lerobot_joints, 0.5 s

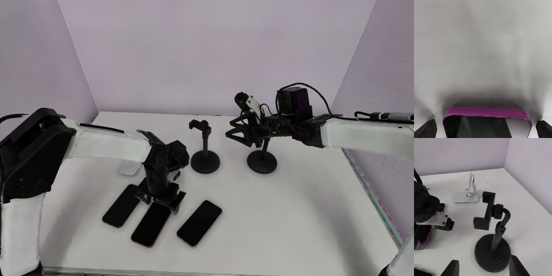R joints 30 100 71 2 -36 -19, 381 -64 227, 32 87 -37, 94 -33 4, 47. L joints -44 116 77 -53 1 -26, 255 147 15, -2 2 -100, -34 -94 -1, 95. Camera -152 -2 645, 76 2 -65, 3 -100 1
{"right_j1.pos": 30.0, "right_j2.pos": 100.3, "right_j3.pos": 71.3, "right_j4.pos": 2.2, "right_j5.pos": -36.4, "right_j6.pos": -19.3, "right_grip.pos": 50, "left_j1.pos": -44.5, "left_j2.pos": 115.8, "left_j3.pos": 77.3, "left_j4.pos": -53.0, "left_j5.pos": 1.0, "left_j6.pos": -25.6, "left_grip.pos": 100}

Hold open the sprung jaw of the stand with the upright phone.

{"right_j1.pos": 30.0, "right_j2.pos": 100.3, "right_j3.pos": 71.3, "right_j4.pos": 2.2, "right_j5.pos": -36.4, "right_j6.pos": -19.3, "right_grip.pos": 50, "left_j1.pos": -44.7, "left_j2.pos": 105.9, "left_j3.pos": 82.1, "left_j4.pos": -67.0, "left_j5.pos": 0.7, "left_j6.pos": -25.7, "left_grip.pos": 100}
